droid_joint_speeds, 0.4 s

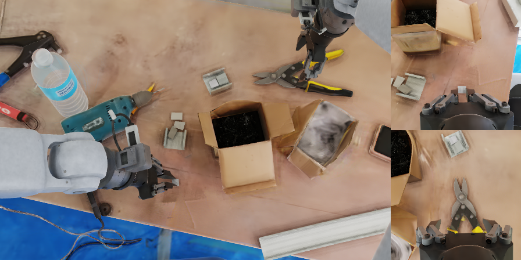R joints -129 -62 50 65 64 -4 -55, 567 -319 81, 1 12 -99, 100 -10 0, 82. L joints -38 -52 106 -117 -71 22 2, 324 -7 37, 3 -50 -86, -100 -6 0, 15. Camera 117 -39 992, 32 -3 -95, -8 -100 0

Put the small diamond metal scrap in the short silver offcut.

[0.00, 0.00, 0.00, 0.00, 0.00, 0.00, 0.00, 0.09, -0.09, -0.14, -0.12, 0.41, -0.07, -0.05, 0.42, 1.00]
